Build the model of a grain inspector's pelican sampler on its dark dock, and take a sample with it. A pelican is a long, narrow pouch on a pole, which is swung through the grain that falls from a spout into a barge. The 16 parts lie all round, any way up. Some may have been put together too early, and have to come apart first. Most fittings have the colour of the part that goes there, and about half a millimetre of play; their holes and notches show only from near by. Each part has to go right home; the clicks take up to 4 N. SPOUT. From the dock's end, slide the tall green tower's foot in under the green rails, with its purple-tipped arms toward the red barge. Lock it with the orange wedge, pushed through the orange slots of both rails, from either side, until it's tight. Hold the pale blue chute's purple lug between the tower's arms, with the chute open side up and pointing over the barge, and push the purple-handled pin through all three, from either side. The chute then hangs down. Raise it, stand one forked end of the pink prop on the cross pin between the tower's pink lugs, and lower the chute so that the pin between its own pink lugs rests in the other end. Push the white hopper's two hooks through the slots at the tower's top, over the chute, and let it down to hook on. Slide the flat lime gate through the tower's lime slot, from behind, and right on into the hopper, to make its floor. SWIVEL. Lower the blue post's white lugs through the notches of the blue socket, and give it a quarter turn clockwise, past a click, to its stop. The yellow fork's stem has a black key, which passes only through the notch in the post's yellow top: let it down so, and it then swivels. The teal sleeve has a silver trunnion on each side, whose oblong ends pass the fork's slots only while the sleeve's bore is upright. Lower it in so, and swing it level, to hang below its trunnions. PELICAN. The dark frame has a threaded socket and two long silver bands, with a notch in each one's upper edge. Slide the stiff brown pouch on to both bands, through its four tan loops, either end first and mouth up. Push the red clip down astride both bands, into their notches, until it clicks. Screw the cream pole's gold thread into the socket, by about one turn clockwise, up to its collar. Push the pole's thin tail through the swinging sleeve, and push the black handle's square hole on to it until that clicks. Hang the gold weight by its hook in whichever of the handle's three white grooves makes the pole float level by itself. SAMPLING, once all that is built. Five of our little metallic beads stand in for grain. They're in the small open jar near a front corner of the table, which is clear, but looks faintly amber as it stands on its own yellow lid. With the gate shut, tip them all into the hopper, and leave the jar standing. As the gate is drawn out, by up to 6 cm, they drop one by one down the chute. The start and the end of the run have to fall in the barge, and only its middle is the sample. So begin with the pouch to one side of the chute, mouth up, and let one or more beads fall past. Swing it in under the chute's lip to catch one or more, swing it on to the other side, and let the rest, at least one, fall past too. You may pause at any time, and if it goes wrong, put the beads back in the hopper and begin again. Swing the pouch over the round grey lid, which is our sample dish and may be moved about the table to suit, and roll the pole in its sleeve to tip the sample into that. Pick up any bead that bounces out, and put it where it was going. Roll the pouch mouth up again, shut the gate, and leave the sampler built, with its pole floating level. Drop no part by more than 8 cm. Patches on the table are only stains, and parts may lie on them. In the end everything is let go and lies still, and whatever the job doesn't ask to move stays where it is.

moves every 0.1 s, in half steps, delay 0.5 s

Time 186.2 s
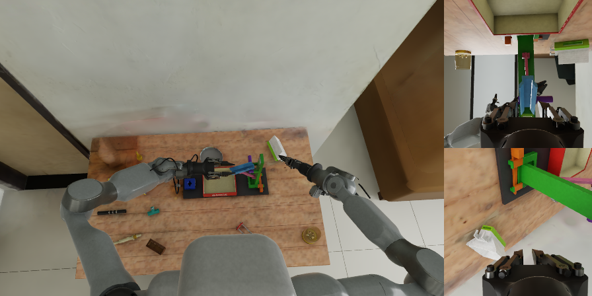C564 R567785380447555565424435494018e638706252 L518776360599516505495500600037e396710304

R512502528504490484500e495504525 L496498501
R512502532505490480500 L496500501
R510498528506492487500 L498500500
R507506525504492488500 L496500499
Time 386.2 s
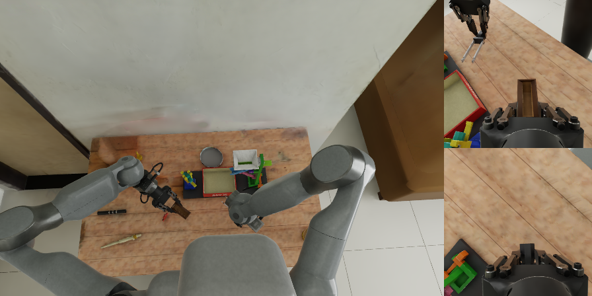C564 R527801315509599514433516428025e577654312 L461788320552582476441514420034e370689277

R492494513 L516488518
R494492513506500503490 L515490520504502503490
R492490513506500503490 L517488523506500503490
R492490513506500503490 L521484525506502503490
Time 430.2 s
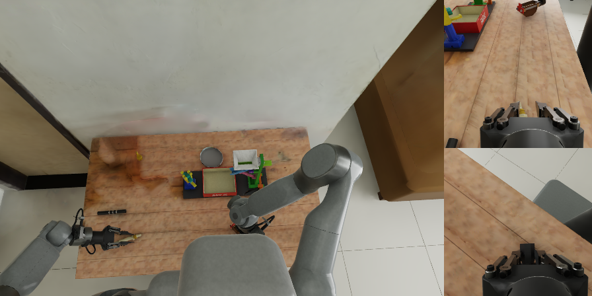C564 R534811289517597480425500434025e575664317 L412808294574567509511501401028e359697222

L482500500500494500500
L482500500500494500500
L480498499500494500500
L478500497500494500500
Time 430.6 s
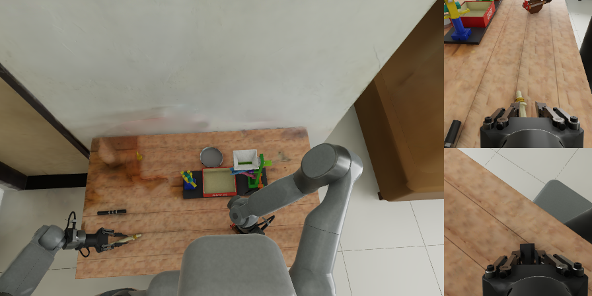C564 R534811289517597480425500434025e575664317 L406808293573567512517500401028e360698218

L482500500500494500500
L482500500502494500500
L484500500
L486500498500496498500
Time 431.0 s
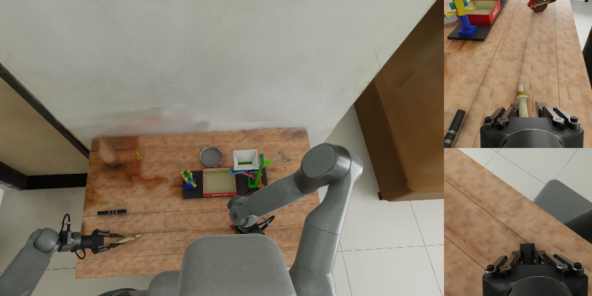C564 R534811289517597480425500434025e575664317 L402809293573567515520500402028e360699216

L486500498
L486500498500496500500
L490500499
L490500499
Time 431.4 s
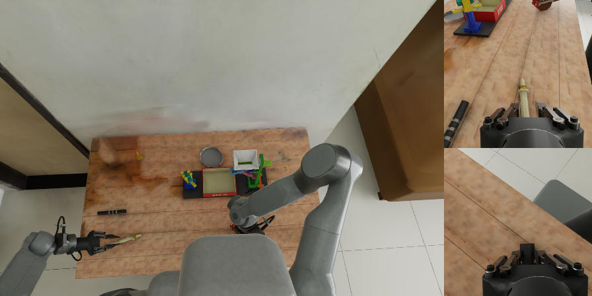C564 R534811289517597480425500434025e575664317 L398809292572567518524501403027e361699214

L490500499500496500500
L488500498e504510486
L490500499
L490500501500496500500
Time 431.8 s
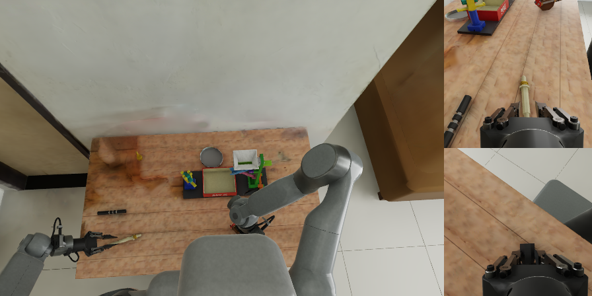C564 R534811289517597480425500434025e575664317 L396809292572566520526501403027e361699213

L490500499
L488500498
L488500500500496500500
L492500501
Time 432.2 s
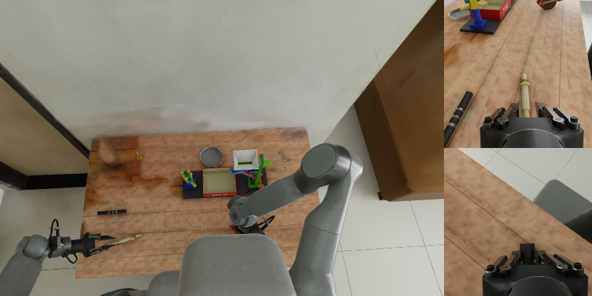C564 R534811289517597480425500434025e575664317 L394809291572566521528501404027e361700211

L496498501
hold
hold
hold
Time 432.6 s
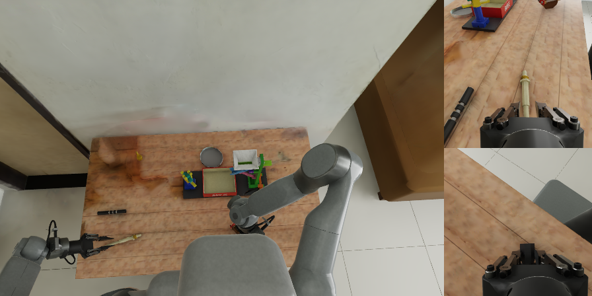C564 R534811289517597480425500434025e575664317 L392809291571567522529500404027e362701211

hold
L504508503
L509516505
L512520502
L512518502
L510516501
L510514503
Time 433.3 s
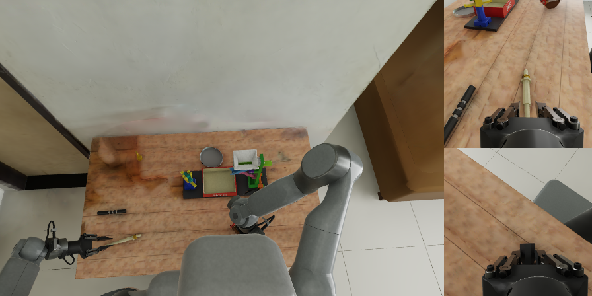C564 R534811289517597480425500434025e575664317 L391809291571567523530501405027e362701210

L506510503
L506508501e499506504
L508508501e500508502
L508508501
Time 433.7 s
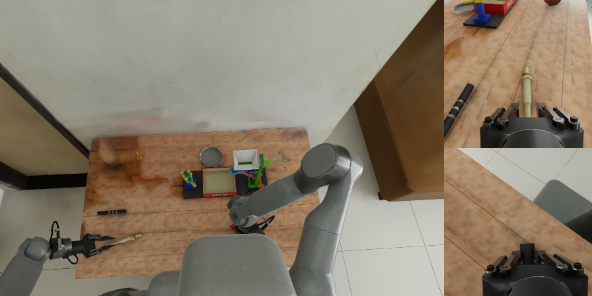C564 R534811289517597480425500434025e575664317 L393812292571567523531500405027e361700214

L508508501
L510508503
L510506501
L510506501
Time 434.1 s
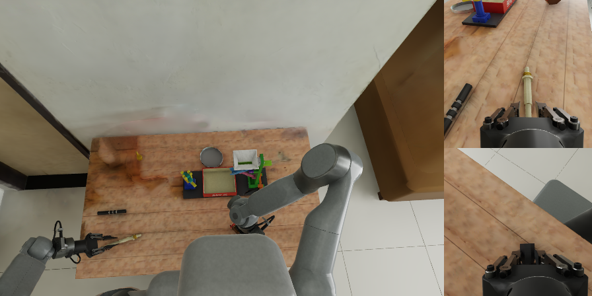C564 R534811289517597480425500434025e575664317 L394814292571567523531501405027e360700216

L510506501
L508504501
L508504501
L510504503e500506502
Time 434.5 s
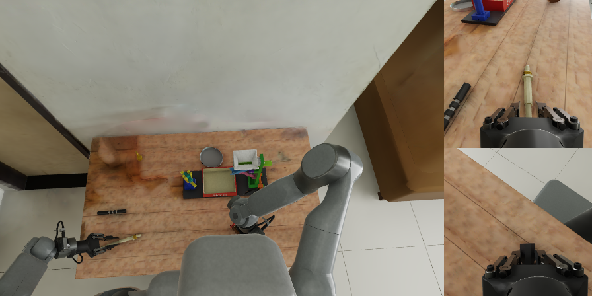C564 R534811289517597480425500434025e575664317 L395816293571567523531500405027e360700218

L510506501e500506502
L510506501
L506504499
L504500501
